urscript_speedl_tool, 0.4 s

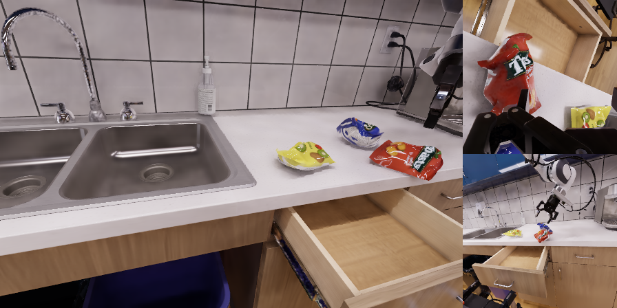R 493 146 525, -46 76 -46, -54 -65 -54, 87. Camera 469, 2 45 89, 100 -5 0

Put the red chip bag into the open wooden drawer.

speedl(in_tool([-0.011, -0.023, -0.025, -0.06, 0.00, -0.05]), a=5)
rq_move(1)
